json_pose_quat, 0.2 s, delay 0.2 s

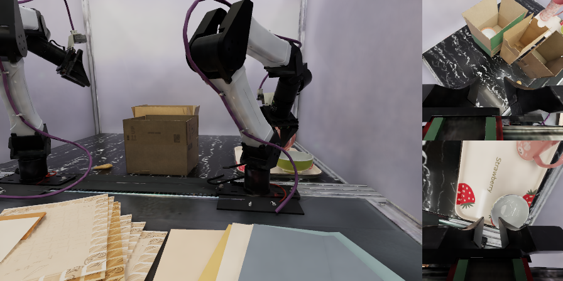R 163 -373 97, 52 13 -84, 33 -94 6, 36. L 266 308 285, 67 -57 -48, -65 -76 1, 61. Camera -557 -257 250, 97 12 -20, 12 -99 0
{"right": {"position": [0.163, -0.373, 0.097], "rotation": [0.018, -0.945, -0.171, -0.279], "gripper": 0.036}, "left": {"position": [0.266, 0.308, 0.285], "rotation": [0.178, 0.809, -0.294, 0.477], "gripper": 0.061}}

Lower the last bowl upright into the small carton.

{"right": {"position": [0.165, -0.377, 0.057], "rotation": [0.014, -0.943, -0.172, -0.283], "gripper": 0.037}, "left": {"rotation": [0.178, 0.809, -0.294, 0.476]}}
